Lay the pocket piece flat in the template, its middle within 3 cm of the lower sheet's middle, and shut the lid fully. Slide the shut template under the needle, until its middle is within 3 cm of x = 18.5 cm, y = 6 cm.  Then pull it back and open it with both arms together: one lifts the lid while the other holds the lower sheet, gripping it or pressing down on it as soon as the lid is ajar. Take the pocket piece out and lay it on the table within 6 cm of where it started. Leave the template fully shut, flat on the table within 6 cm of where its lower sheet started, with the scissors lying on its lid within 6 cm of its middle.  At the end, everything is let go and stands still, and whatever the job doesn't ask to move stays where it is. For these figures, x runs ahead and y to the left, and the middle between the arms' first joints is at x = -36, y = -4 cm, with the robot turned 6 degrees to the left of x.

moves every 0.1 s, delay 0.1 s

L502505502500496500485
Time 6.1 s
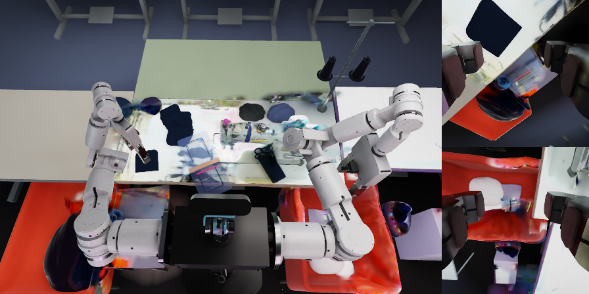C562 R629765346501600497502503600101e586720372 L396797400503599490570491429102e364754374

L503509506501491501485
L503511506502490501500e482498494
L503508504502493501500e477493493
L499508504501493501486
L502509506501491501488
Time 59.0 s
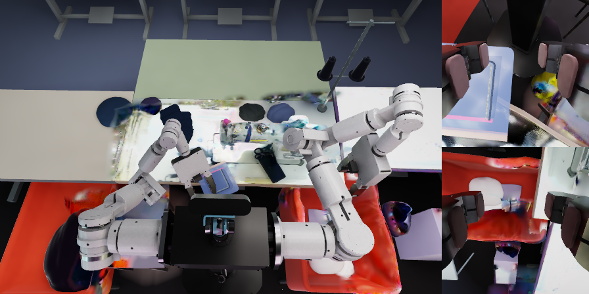C562 R629765346501600497502503600101e586720372 L477832355522589460408505461087e405786362

L506505498507515502508
L506505497507515502500
L503503498504509502500e499486511
L504502499504508501505e497486511
L502504500506511502506
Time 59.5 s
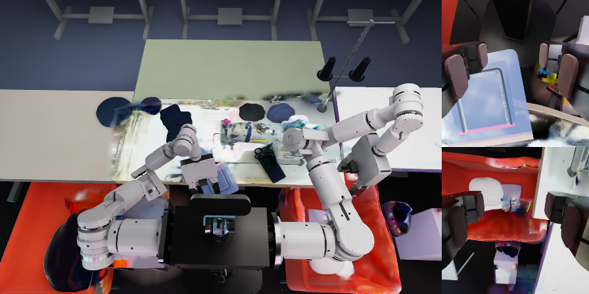C562 R629765346501600497502503600101e586720372 L479834354510594466401505484097e409780367

L503503499505510501500
L504503499504509501500
L504503499504508501505
L504502498504508501506
L502502498503507501500
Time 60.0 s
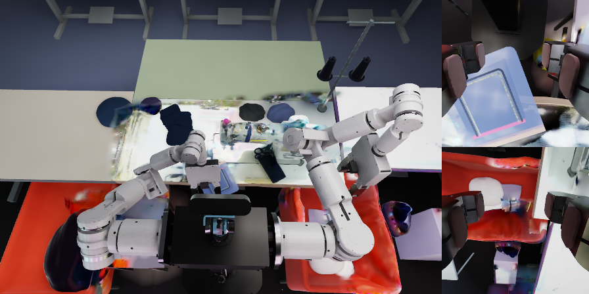C562 R629765346501600497502503600101e586720372 L480836354503596473400503501096e413777368

L502502499503506501500
L503502499503506501506
L503502499503506501506
L502501499502505500500
L501501499502505500500
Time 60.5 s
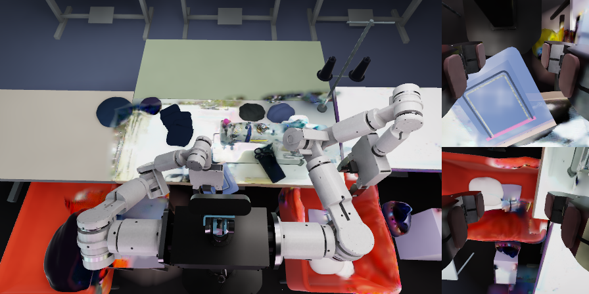C562 R629765346501600497502503600101e586720372 L481837353499598478401502512097e417775368

L502502500502504501505
L502501500502503501500e508503496
L501501500502503500500e508504495
L502501499501504500505
L502501499502504501506
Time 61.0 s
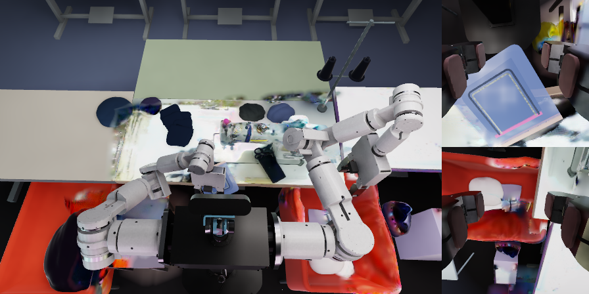C562 R629765346501600497502503600101e586720372 L483837354498598482402501519102e419775367

L502501499502504501500
L502501499502505500500
L502501499502505500500
L502502499502504501500e508504495
L501501500502503501500e508505494
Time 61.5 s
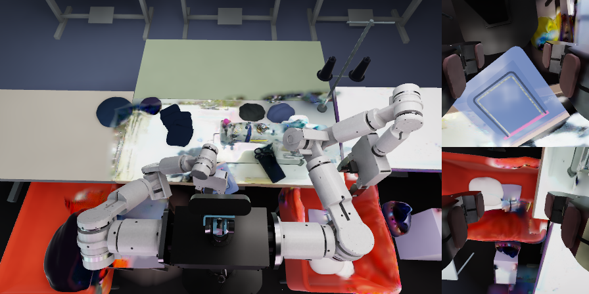C562 R629765346501600497502503600101e586720372 L484838354495599487404499527101e422775367

L501500498
hold
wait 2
L501506500
L502512501499499499500
L502514500
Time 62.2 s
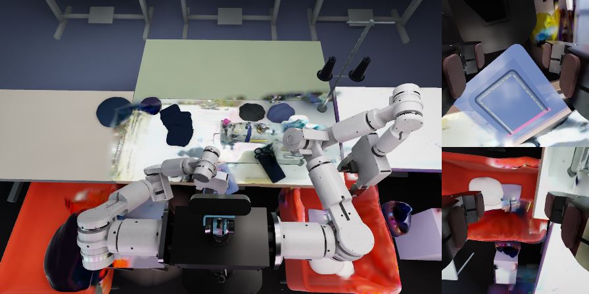C562 R629765346501600497502503600101e586720372 L485840353495599487404499529102e423776365

L501510500
L501508502e502510492
L502509505501500500500e503511491
L502507506502500499500
L502504508504500499500
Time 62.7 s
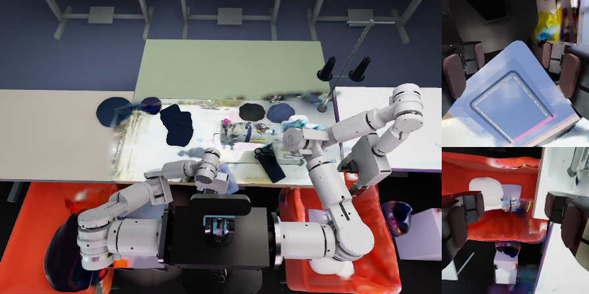C562 R629765346501600497502503600101e586720372 L485845355496599488404499528102e423780363

L502501511503500499500e503506494
L500501511502500499500
L499500513
L498500513502501500500
L498498514
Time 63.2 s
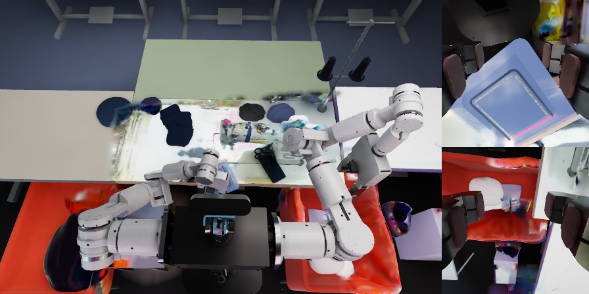C562 R629765346501600497502503600101e586720372 L485846361497600493404499529102e422781362

L498496514501500499500e501500499
L498496513501500499500e501502498
L499496513
L498498510501500500500
L498499511
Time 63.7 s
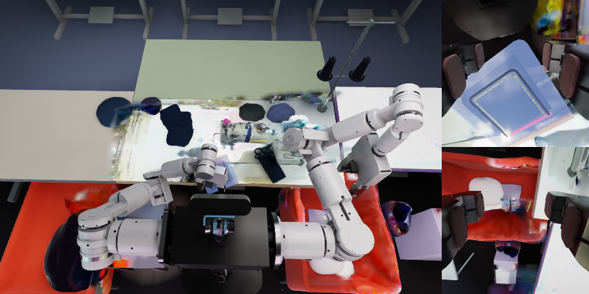C562 R629765346501600497502503600101e586720372 L484844368497600494404499530102e421780363

L498500512500501500500
L498499514
L498499512
L498500512
L497500513500501500500
